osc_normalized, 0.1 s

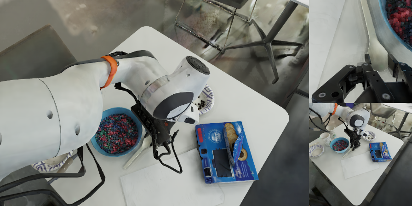R 628 -52 18, -43 10 -90, 25 97 -1, 33. Camera 481 -197 702, 35 30 -89, 65 -76 0

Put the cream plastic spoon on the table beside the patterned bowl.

[0.008, -0.047, 0.072, 0.000, 0.000, 0.000, 1.00]
